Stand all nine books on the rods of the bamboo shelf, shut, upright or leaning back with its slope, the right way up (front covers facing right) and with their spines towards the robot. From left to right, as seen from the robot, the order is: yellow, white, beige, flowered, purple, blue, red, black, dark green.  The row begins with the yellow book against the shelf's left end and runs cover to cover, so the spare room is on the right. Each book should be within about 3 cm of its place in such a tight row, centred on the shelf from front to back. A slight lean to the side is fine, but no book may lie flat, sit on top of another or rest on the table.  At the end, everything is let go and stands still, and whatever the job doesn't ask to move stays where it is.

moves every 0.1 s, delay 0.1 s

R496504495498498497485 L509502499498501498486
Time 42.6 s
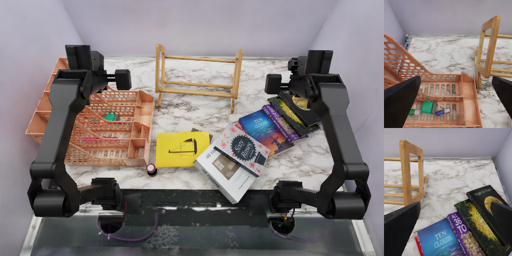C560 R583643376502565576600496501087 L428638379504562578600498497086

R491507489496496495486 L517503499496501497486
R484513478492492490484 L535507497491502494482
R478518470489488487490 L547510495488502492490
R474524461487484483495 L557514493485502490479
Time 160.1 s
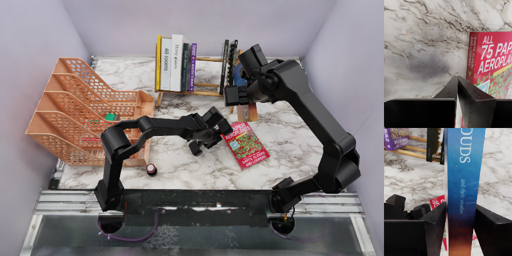C560 R549646360501588548599491514023 L528709348551584519576445535000

R501500500 L502494504
L503494503
L502496503
L501498502
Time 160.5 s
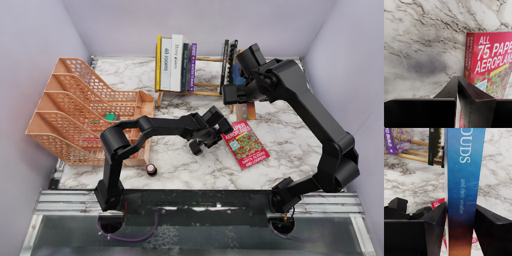C560 R548645361501587550599492512023 L528708349552583519576444535000

hold
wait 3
R495499504501500502490
R490497508502500503490
R480494516504500505490
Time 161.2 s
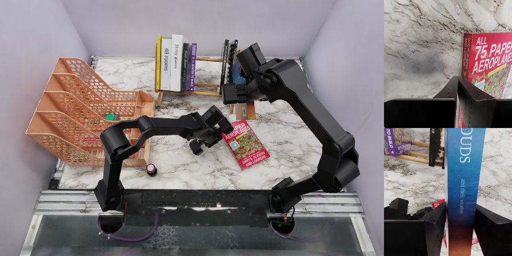C560 R548645362501587550599492512023 L528708349553583520575444535000

R473493521506500506490
R468493527507500507490
R466493530508501507490
R467497533507502506490
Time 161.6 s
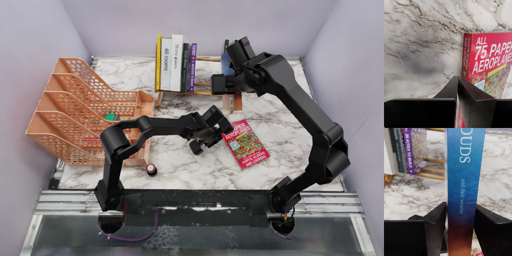C560 R536643371493581558599500513023 L528708349553583520575444535000

R469500535507503506490
R473506538506503504490
R476510539506504503490
R480516539505505501490
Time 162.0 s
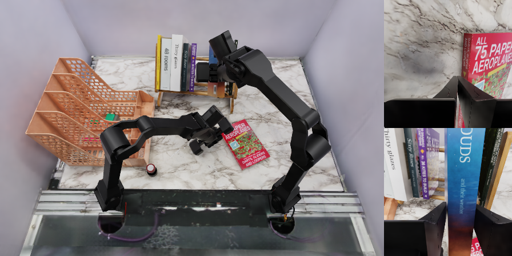C560 R524645386490575565599505509023 L528708349553583520575444535000

R484520538503505500490
R487527536502505499490
R489530534501505498490
R492532530500506498490
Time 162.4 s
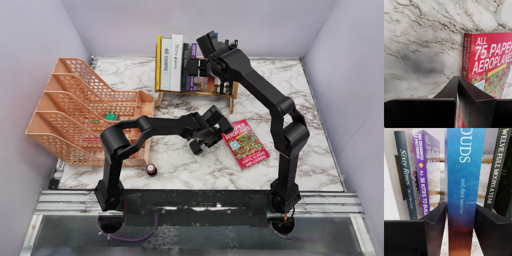C560 R518654401495572569600504503023 L528708349553583520575444535000

R493532527499505498490
R495526520500503498490
R497521516500503498490
R491511509500501500490
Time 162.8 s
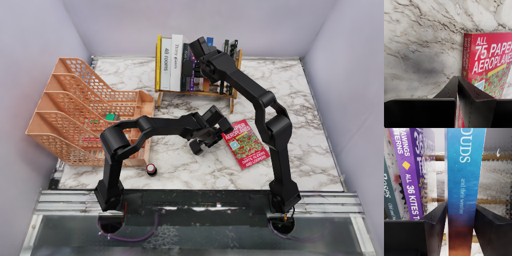C560 R516666410501573568600501497023 L528708349553583520575444535000

R484503504500499502490
R482499501
R483499500500498502490
R488501501
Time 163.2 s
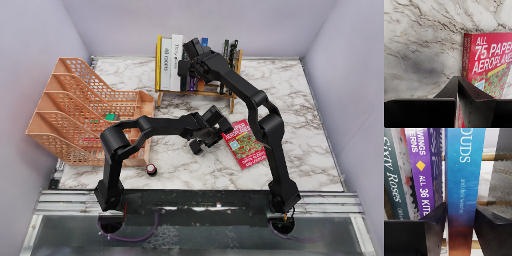C560 R511668413500573569600502497023 L528708349553583520575444535000

R490502501
R493504500
R495506499
R497505499500500500514
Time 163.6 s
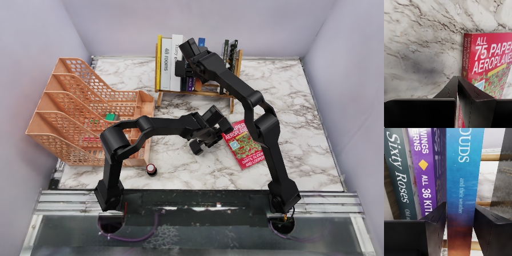C560 R508669413501572569600501497022 L528708349553583520575444535000

R498502500500500500511
R498501500500499501511
R499502499
R499502499
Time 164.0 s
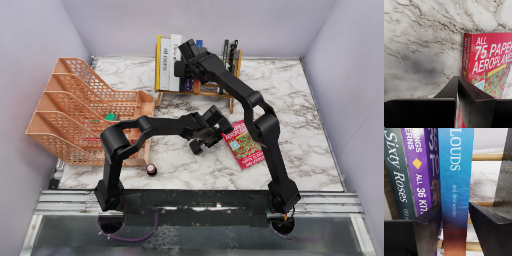C560 R507669414500572570600503498032 L528708349553583520575444535000

R500502500
R499502500
hold
hold
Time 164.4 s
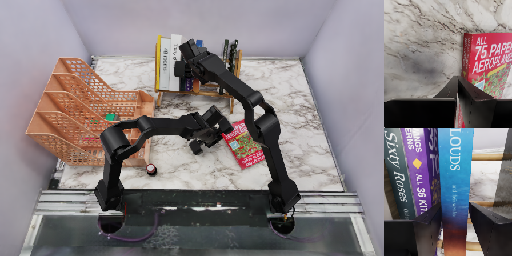C560 R507669414499572569600503498032 L528708349553583520575444535000

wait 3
R500495492
R501490485
R504484470497501501500
R508479458496502503500
R527498457488508506517
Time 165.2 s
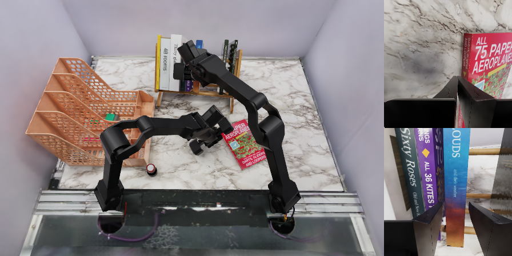C560 R507665405498574567600504498032 L528708349553583520575444535000

R543517462481515508517
R553529467478519509523
R532518480487511506514
R510504493496503502508
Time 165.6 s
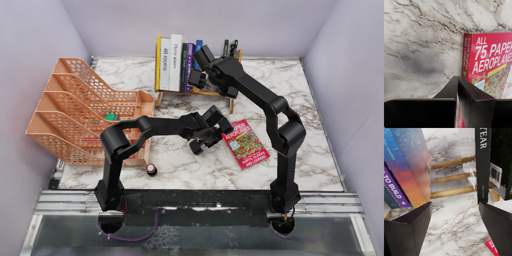C560 R521669391502586551597511478058 L528708349553583520575444535000

R500498500
R500497501
hold
hold
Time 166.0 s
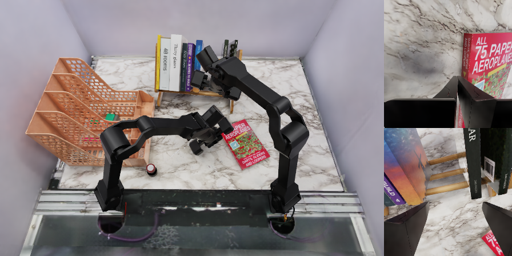C560 R523670389501588548596512476066 L528708349553583520575444535000

hold
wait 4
R500500500500501500517
R500500500500501500517
R499500500500500500507
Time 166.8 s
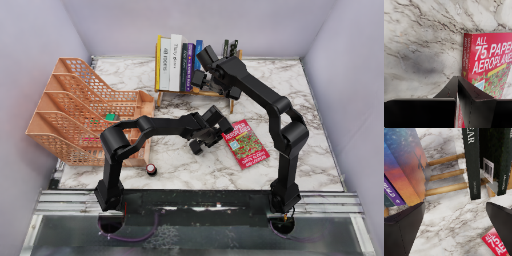C560 R523669390501588548596512475080 L528708349553583520575444535000

hold
hold
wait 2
R506503496498502501500
R513505492495504503500
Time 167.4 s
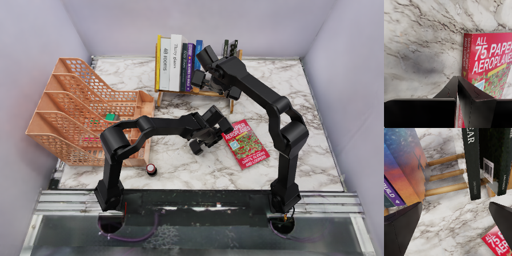C560 R523670389502588547596512475083 L528708349553583520575444535000

R510505494496503502500
R503502498
hold
hold
